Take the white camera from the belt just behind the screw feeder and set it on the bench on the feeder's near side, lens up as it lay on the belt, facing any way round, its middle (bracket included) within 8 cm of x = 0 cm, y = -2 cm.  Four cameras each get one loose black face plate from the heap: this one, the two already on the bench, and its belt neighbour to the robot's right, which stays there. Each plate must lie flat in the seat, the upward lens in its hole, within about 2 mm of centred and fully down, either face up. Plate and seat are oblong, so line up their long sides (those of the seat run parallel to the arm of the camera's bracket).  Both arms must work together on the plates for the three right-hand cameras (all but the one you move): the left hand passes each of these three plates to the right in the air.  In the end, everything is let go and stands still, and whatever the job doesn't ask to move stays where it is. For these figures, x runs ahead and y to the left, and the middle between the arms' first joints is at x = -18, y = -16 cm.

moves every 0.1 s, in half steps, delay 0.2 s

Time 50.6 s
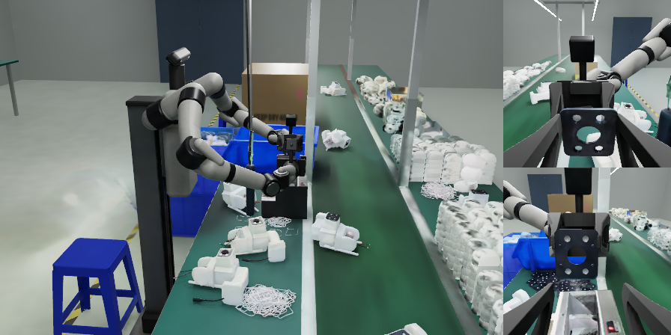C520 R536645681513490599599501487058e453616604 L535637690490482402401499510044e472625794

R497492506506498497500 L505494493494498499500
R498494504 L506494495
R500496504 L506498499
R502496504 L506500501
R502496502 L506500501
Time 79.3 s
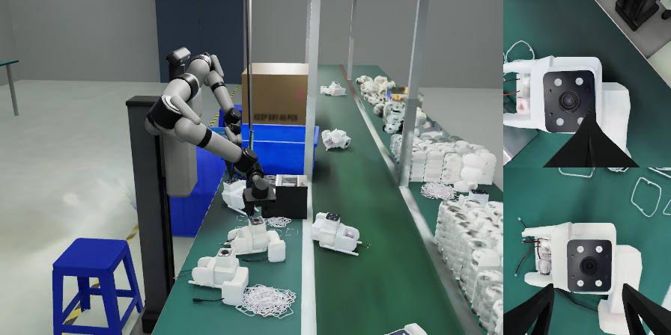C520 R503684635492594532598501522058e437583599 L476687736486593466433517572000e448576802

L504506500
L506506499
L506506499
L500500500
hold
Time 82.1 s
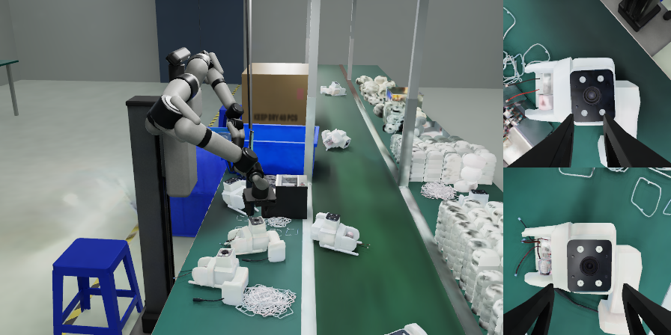C520 R503684635492594532598501522058e437583599 L480681734487593466434517573005e446574802

L487512509
L491512507
L492514505
L492516505
L492516503
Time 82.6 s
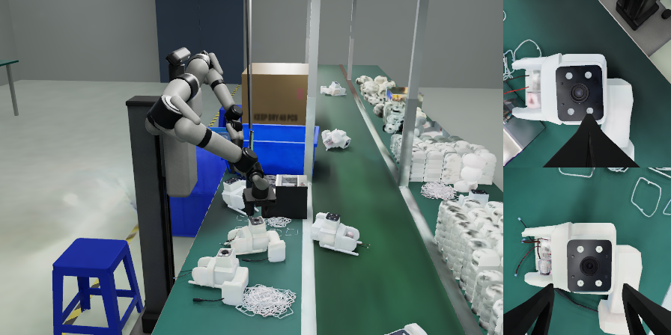C520 R503684635492594532598501522058e437583599 L478683736487593466433516572000e446574802

L492516501
L492512501
L492508501e507496493
L492506499e507496493
L504498498
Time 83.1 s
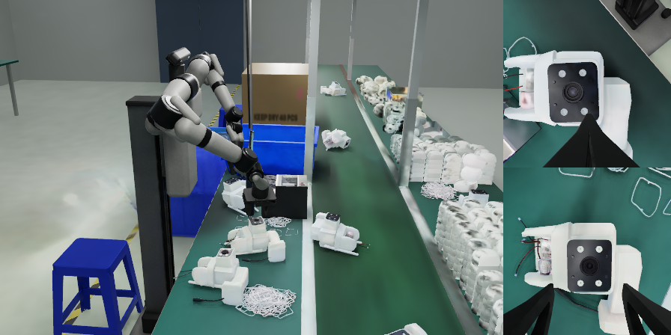C520 R503684635492594532598501522058e437583599 L477686737485593466433516572000e447575802

L508496497
hold
L496502498
L494502499
hold
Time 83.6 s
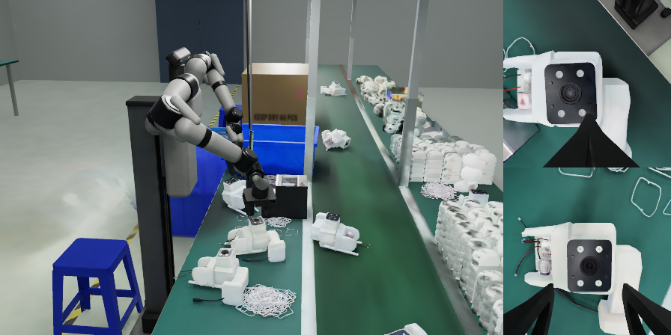C520 R503684635492594532598501522058e437583599 L478686737486593466433517572000e448574802

hold
hold
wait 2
L500502498
L502502498
L502504496
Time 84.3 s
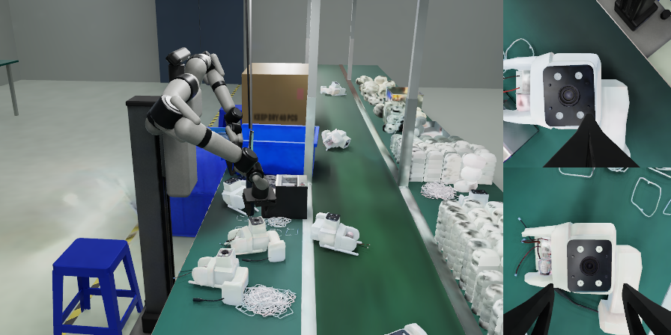C520 R503684635492594532598501522058e437583599 L477686737486593466433516572000e448574802

L504506498
L504506496
L504506498
L504506498
L506506497
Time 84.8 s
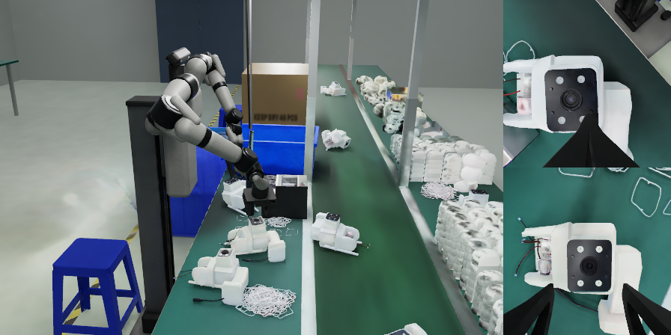C520 R503684635492594532598501522058e437583599 L477687736485593465433516572000e449575801

L506506497
L504506496
L500500500
hold
L502498502
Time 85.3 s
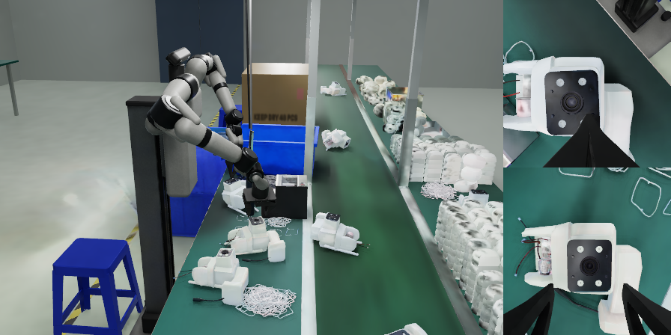C520 R503684635492594532598501522058e437583599 L477687735485593466433516572000e450576801

L502496502
L502496502
L502494502
L500496502
L502496502
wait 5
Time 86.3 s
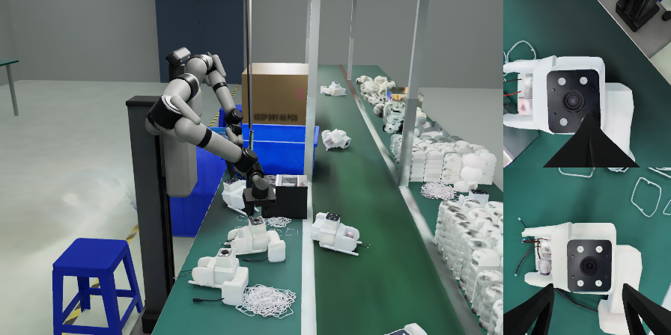C520 R503684635492594532598501522058e437583599 L477687735486593465433517572000e450575801

hold
L500504500
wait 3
L500514496
L497516494
L498512496
L498506498
L498502498
L500498500
L502496500
L502494500
L500496498
hold
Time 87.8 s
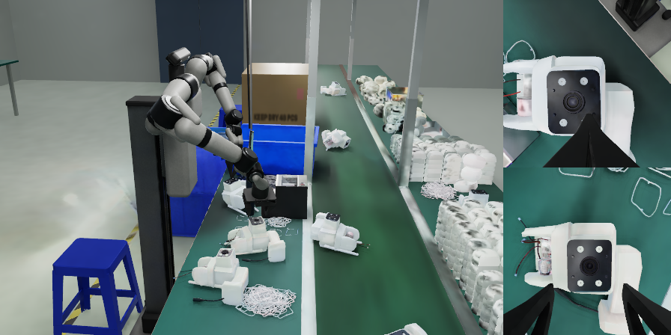C520 R503684635492594532598501522058e437583599 L477687735486593466433516572000e450575801

hold
hold
L500502498
L500506496
L500500500
L500500500
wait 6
L503480494500500500540
L507458487500500500540
L514456484500500498540
L517468486500500498529
L509486493500500500516
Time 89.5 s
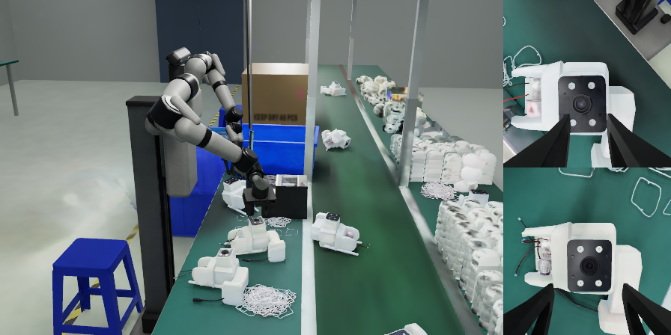C520 R503684635492594532598501522058e437583599 L478682733486593465433517572043e448574801

L506494497502500500507
hold
hold
L502498500
hold
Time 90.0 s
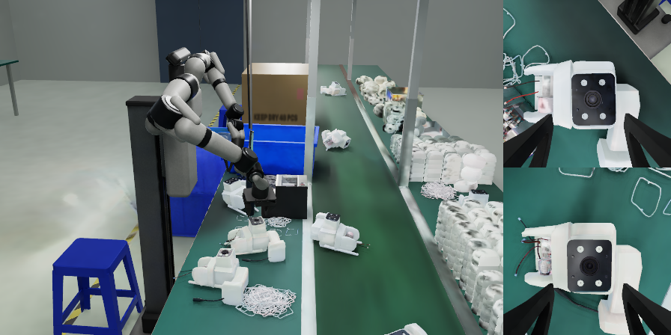C520 R503684635492594532598501522058e437583599 L479680732485593466433516572058e448573801

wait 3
L497508508500500498460
L492514515500500500460
L488518517500502500460
L484520520500500500477
L486518516
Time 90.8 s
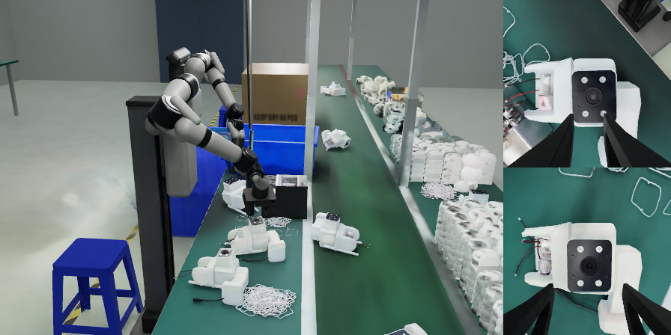C520 R503684635492594532598501522058e437583599 L479681733486593466433516573004e447573801

L489512511
L493512507
L494514505
L494516505
L494516503
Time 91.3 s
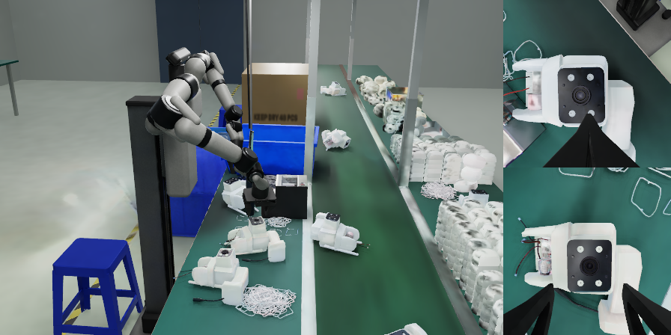C520 R503684635492594532598501522058e437583599 L478684736487593466432516572000e447573801

L494514501
L496512502
L496508502
L496506502
L496506502
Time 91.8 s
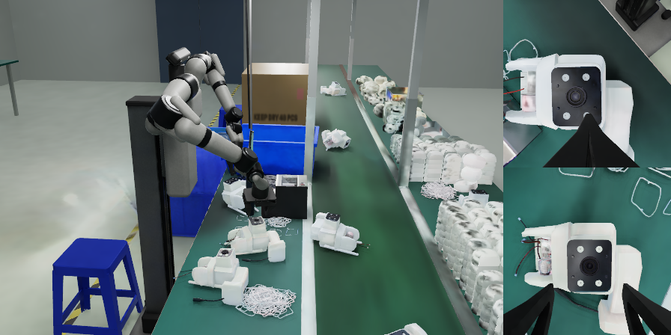C520 R503684635492594532598501522058e437583599 L478685736486593466433516572000e448574801

L496506502
L496504502
hold
hold
hold
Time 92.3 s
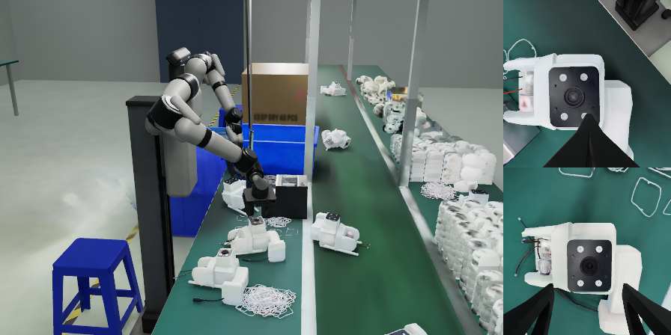C520 R503684635492594532598501522058e437583599 L478686736486593466433516572000e449575801

L500502498
L500504498
L502504498
L502506498
L504506498
L504506498
L506504499
L506504497
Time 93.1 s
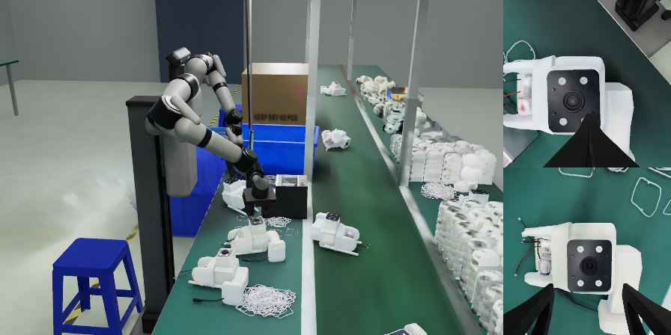C520 R503684635492594532598501522058e437583599 L477687735486593466433516572000e450575801

L500500500
hold
L502498500
L502496502
L500494502
L500494502
L500496502
L502496502
L502496500
L502496500
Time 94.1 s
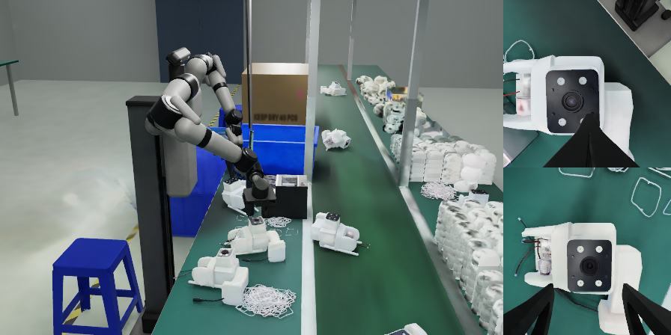C520 R503684635492594532598501522058e437583599 L477687736486593466433516572000e450576801

L502500498
L502504496
L502506496
L502508496
L501508492
L501506494
L503504494
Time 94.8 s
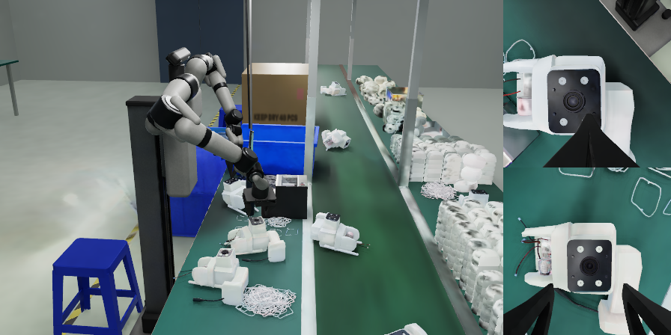C520 R503684635492594532598501522058e437583599 L478687735486593466433516572000e450576801

L504500496
L502498496
L502498496
L502498498
L502498500
L504496500
L500500500
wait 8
L502500500
L504500498
L504500498
L504498498
L506498495
L506500497
L504500498
hold
hold
L501492490
